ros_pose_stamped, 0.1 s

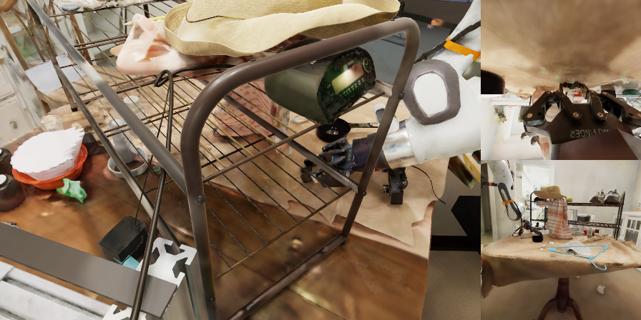R 536 360 24, 80 -20 -56, 23 97 -1, 45. Camera 661 892 496, 4 -76 -64, -100 -6 0
pose: {position: {x: 0.5361, y: 0.3602, z: 0.0243}, orientation: {x: 0.101, y: 0.878, z: -0.061, w: 0.463}}
gripper: {position: 0.0450}

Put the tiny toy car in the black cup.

pose: {position: {x: 0.5158, y: 0.3417, z: 0.0260}, orientation: {x: 0.101, y: 0.893, z: -0.051, w: 0.436}}
gripper: {position: 0.0283}
